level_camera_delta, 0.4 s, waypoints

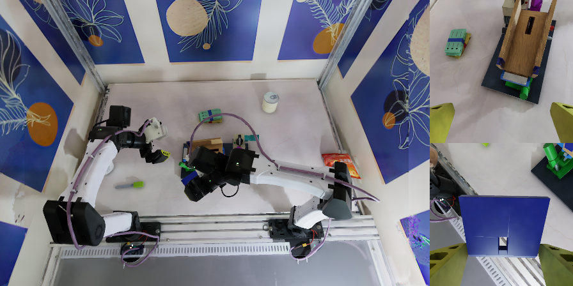R -70 752 273, -49 87 7, 65 31 69, 65. L -201 744 440, 66 69 31, 32 12 -94, 92. Camera 949, -2 86 51, 100 2 0

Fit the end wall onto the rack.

R485442508511483528460 L551456505510535503501
